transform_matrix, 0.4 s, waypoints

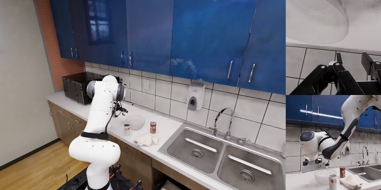R 638 388 156, 76 -17 -62, 9 98 -15, 39. Camera -327 -530 856, 75 55 -37, 59 -81 0
matrix: -0.640 0.094 0.763 0.638 -0.056 0.984 -0.168 0.388 -0.766 -0.150 -0.624 0.156; gripper: 0.039

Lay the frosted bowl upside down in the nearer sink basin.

matrix: -0.585 0.123 0.802 0.646 -0.063 0.978 -0.197 0.401 -0.809 -0.165 -0.565 0.139; gripper: 0.040
